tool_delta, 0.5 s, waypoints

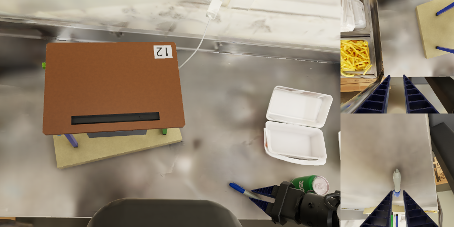R 381 851 36, -49 84 24, -44 0 -90, 22. L -375 570 161, -1 99 17, 100 1 -1, 27. Camera 878, 13 94 32, 99 -14 0

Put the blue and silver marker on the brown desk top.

R501500512500500500501 L500500500500500500501
